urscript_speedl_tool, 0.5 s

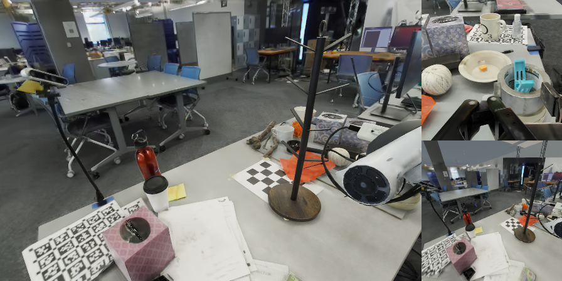R 499 368 490, 72 35 61, 64 2 -77, 50. Camera 539, -3 46 89, 100 6 0

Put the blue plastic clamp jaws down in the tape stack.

speedl(in_tool([0.000, -0.009, -0.054, 0.01, -0.28, 0.00]), a=5)
rq_move(0)
